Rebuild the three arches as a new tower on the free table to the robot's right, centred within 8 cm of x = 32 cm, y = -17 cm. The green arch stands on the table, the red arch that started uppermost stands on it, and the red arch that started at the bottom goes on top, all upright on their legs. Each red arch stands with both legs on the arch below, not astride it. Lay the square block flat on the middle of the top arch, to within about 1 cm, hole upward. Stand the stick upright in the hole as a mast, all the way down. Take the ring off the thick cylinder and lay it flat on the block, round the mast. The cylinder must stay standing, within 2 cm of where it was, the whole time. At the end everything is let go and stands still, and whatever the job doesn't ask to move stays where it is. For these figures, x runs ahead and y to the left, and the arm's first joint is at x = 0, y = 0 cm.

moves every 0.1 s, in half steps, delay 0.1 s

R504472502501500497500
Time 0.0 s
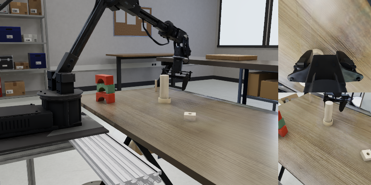C511 R530535461489599492404491525051

R513444502503502494500
R512428500503502494500
R509420499503502494500
R486432492501494497500
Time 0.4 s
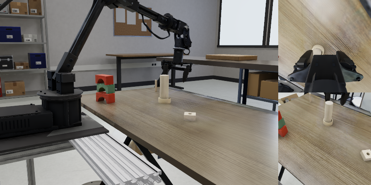C511 R531526461489599493403491524051

R466444489499484498500
R447462491501474497500
R435480491502468496500
R430490494502466496500
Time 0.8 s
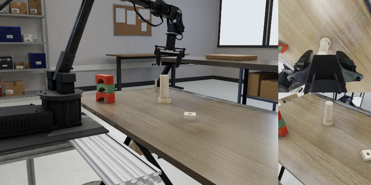C511 R522516460489599492401490512051

R432492498505466493500
R432496498505464493500
R433496495505464493500
R434496497505464493500
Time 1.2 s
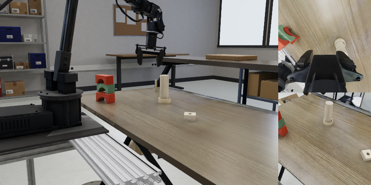C511 R505515459492599492402491484051

R432496498506464494500
R432496498506464494500
R433496499508464493500
R431498500508462493500
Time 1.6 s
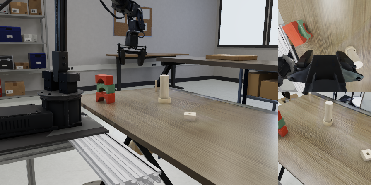C511 R492515459495600494408493462051

R433498499505464493500
R461500500503478494500
R469506502504480495500
R468510500504480495500
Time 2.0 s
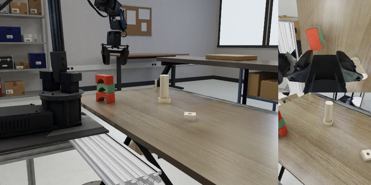C511 R479515458498600495417495444051

R465510499504480495500
R475506501504484495500
R488512500504490495500
R496518500502494496500
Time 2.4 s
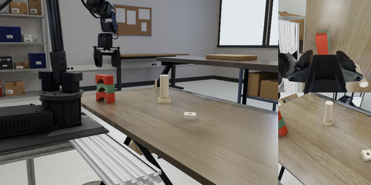C511 R473516458499600497424497435051

R497518499
R498516501501496497500
R498518501501496497500
R498518501501496497500
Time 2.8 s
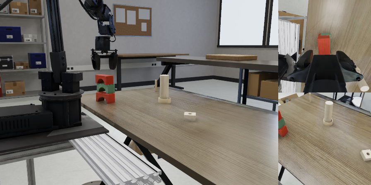C511 R471519458499600498426498433051

R498518501501494497500
R501512502
R504506500
R506506499
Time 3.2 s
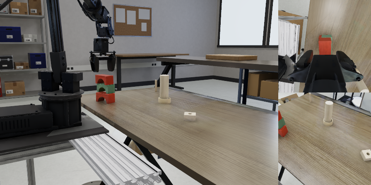C511 R470520458500600499428499431051

R507506500
R507506500
R507504500
R504504500
R502504499
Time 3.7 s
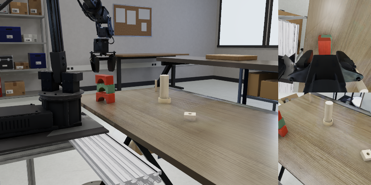C511 R470520458501600499428500430051

hold
hold
hold
R504512500
R506520499
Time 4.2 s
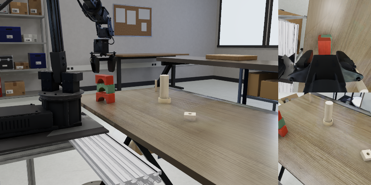C511 R470521458501600499428500430051

R504518495
R501514497500502500491
R500514500500502500491
R502516499500502500494
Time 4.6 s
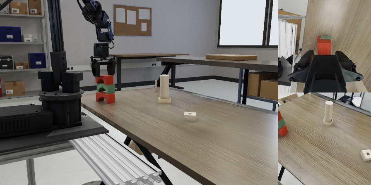C511 R470525458501600500429500429043

R502516499
R500510500
R500508500
R502510499
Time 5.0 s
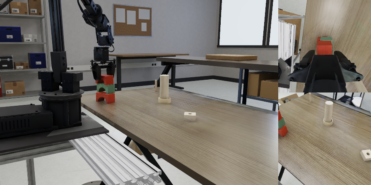C511 R470527458501600500429501429042

R502508499500502500476
R502504499498502501476
R500500500500502500486
R502500499500502500489
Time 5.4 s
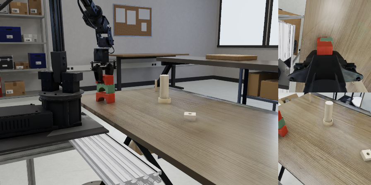C511 R470528458501600500429501429029

R502500499500502500489
R502498499500500500489
R500500500
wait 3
R499470505503500498490
R498442513508500498490
R516448488502512499490
R539458468500526500490
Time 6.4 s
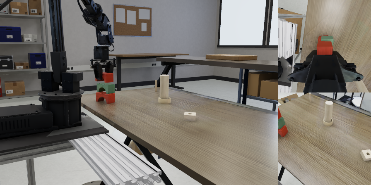C511 R471523458501600499428500431029

R555484459501534502490
R561498462504538500490
R560510463503536501490
R559518462501534502490
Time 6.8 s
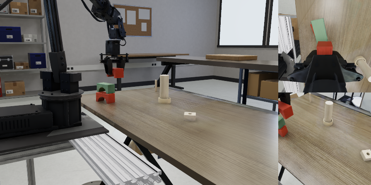C511 R481522451500600497415499447029

R561518462500534500490
R561518462500536500490
R562516464502538499490
R564514468503538498490
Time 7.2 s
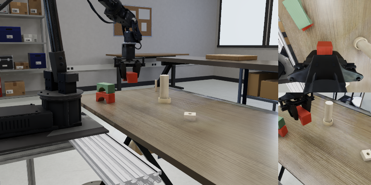C511 R494525444501600498405500468029

R565514465503536498490
R564518463503538501490
R564518463503538501490
R565518465502538499490
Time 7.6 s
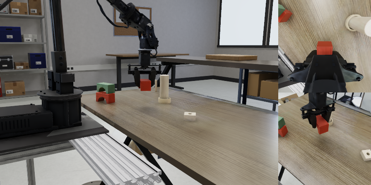C511 R507530435499600497400499494029

R561522465502536499490
R556524468502532499490
R539516480502522499490
R525518488502516499490
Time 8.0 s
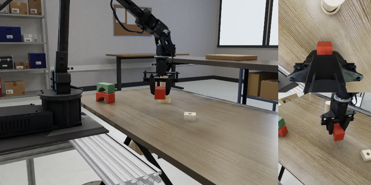C511 R516534429498600497401499512029

R519524494503512498490
R517524493502512499490
R512520493501510502490
R509516495502508499490
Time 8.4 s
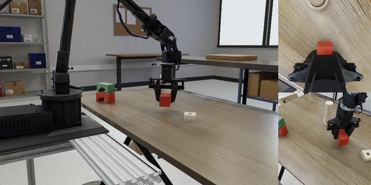C511 R520539427498600497402499520029

R509510499502506499490
R505510501
R502512503502502499490
R505512504
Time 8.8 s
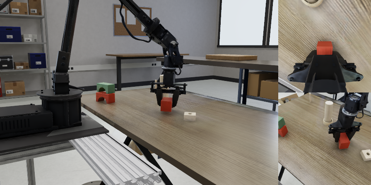C511 R521542426499600498402499522029

R503512505502500499490
R503508505
R503502505502500499514
R503500505503500498513
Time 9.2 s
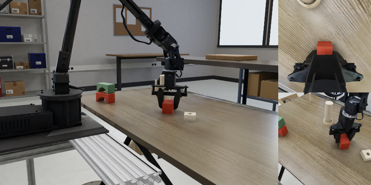C511 R522543426499600498402500522030

R503500505502500499509
R503498505
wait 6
R507472500501502497500
R513442502500502493500
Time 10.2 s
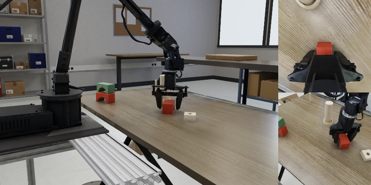C511 R522543427499600498403500523040

R491434508500492496500
R472432516501482497500
R453450527500472500500
R443464537500466500500
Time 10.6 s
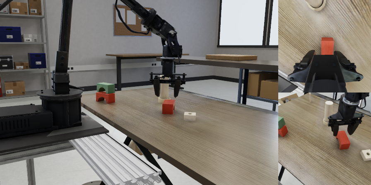C511 R520533428500600499402500518040

R436474541498462501500
R434480542497460499500
R435482544499460498510
R436484541499458498510
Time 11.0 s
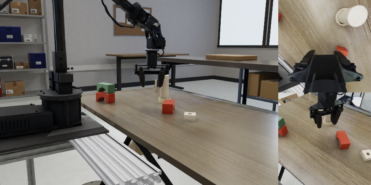C511 R508528437500600499400500495042

R436484541499458498506
R435484540499460498500
R439482542499460498500
R443480544500460496500
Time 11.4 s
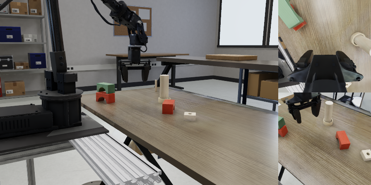C511 R495526445500600500405500470050

R440484544499460498500
R436488541497458499500
R441492538499462498500
R452494537501468497500
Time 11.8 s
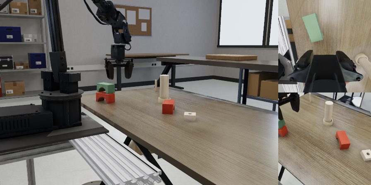C511 R482525452500600498415499447050

R463496528501474497500
R479496516501484497500
R484506509499488498500
R488512507499488498500
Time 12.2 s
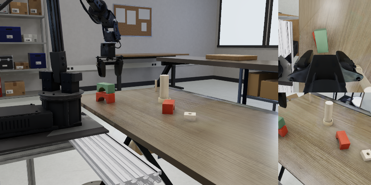C511 R475524457501600500423501436050

R485516506497488499500
R488514507499490498500
R490512506499490498500
R491510505499492498500
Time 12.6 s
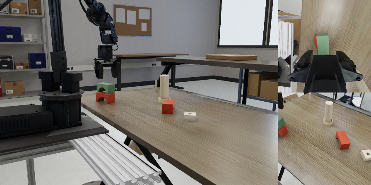C511 R473525458501600500426500432050

R493512504499492498500
R496512500499494498500
R497512499
R499508498
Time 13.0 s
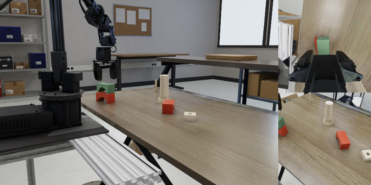C511 R472527459501600500428501430050

R499504498
hold
hold
hold
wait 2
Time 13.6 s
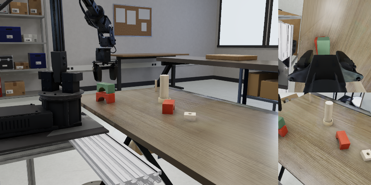C511 R471528459501600500429500430050

hold
hold
R501512497
R499522498500498500500
R498518497
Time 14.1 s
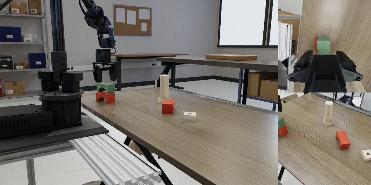C511 R471529459502600500429501429050

R499514498497500499491
R500514500500500500491
R500516500500500500495
R500516500
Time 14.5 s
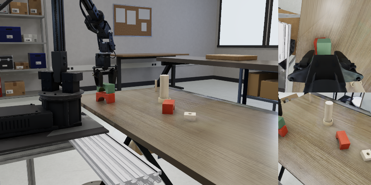C511 R471533459502600500430501428042

R500510500
R499510498
R500510500
R501508497498502501476
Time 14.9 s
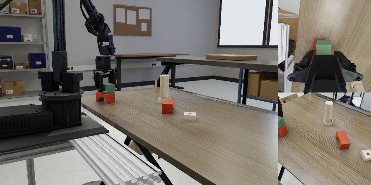C511 R471534459502600500430501428042

R499504498498500501476
R500500500500500500486
R500500500500500500489
R502500499500502500489
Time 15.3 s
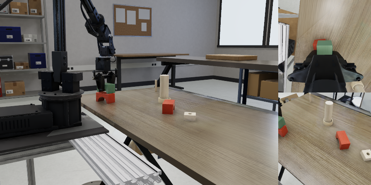C511 R471535459502600499430501428029

R500500500498502501489
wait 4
R509474499503504498490
R517444502507506496490
R530450476502516499490
R542462460503522501490
R555480448503528501490
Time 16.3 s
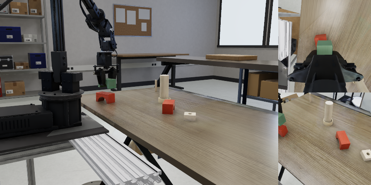C511 R474530456502600498427500432029

R559488450504530500490
R557496447502532499490
R558498448502530499490
R561498449502530499490
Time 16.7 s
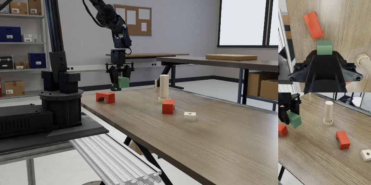C511 R487529446502600498414500449029

R564496452502530499490
R562496451502530499490
R559498450502530499490
R556500449502530499490
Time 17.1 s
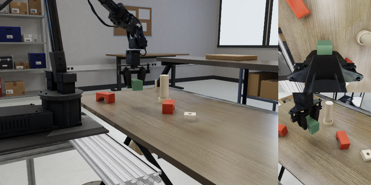C511 R497529437501600497407500464029

R559498450503530498490
R561498449502530499490
R558500448501532502490
R558500448501530502490
